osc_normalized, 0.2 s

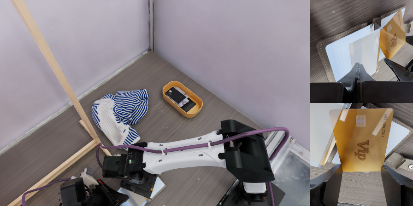R 254 -85 33, 5 -3 -100, 43 -90 5, 53. L 287 9 31, 7 -67 -74, -7 -74 67, 0. Camera 148 6 759, 38 -39 -84, -71 -70 0

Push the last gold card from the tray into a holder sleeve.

[-0.008, 0.010, 0.001, 0.000, 0.003, -0.059, -0.05, 0.000, 0.001, -0.002, 0.000, 0.000, 0.000, 0.99]
